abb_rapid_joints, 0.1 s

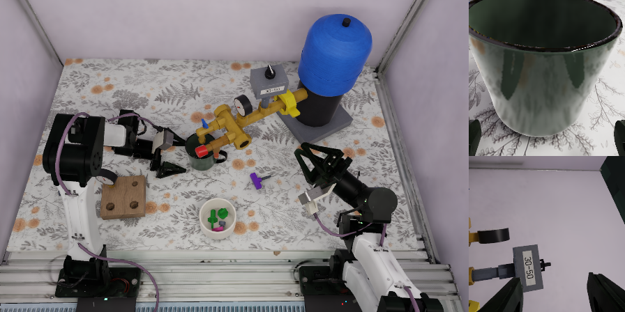R joints -2 45 7 63 -53 -73, 229 -182 289, 58 77 25, -21 -16 96, 43. L joints -5 126 66 -18 72 74, 357 115 34, -2 -95 -31, -100 0 7, 92. Camera -161 4 956, 49 -4 -87, -1 -100 4
T_ROB_R: MoveAbsJ [-2.1,44.8,7.5,63.2,-53.4,-72.9], vmax, fine, tool0;
T_ROB_R: g_MoveTo 43.0;
T_ROB_L: MoveAbsJ [-4.8,126.4,65.8,-18.5,71.8,74.5], vmax, fine, tool0;
T_ROB_L: g_MoveTo 92.4;

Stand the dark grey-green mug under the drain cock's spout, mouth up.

T_ROB_R: g_MoveTo 44.0;
T_ROB_L: MoveAbsJ [-1.9,126.0,70.5,-32.3,75.0,85.3], vmax, fine, tool0;
T_ROB_L: g_MoveTo 93.2;
